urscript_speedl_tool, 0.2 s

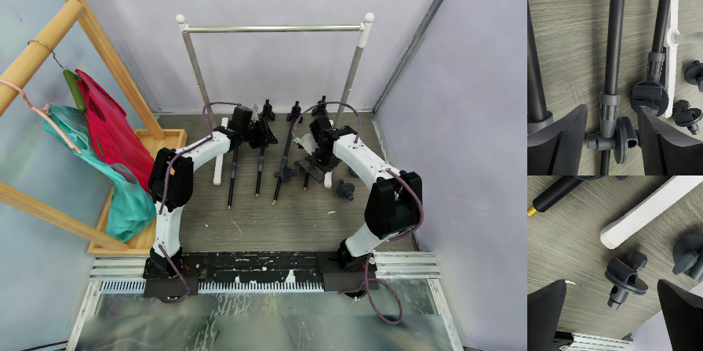R 231 729 427, 7 97 25, 70 -23 67, 86. L 20 728 570, 63 59 51, 74 -66 -16, 47. Camera 849, -1 87 49, 100 1 0

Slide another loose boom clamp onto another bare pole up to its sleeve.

speedl(in_tool([-0.049, 0.022, 0.041, -0.07, -0.48, 0.48]), a=5) # right
rq_move(0) # right
speedl(in_tool([0.005, -0.077, -0.003, 0.01, 0.00, -0.01]), a=5) # left
rq_move(114) # left
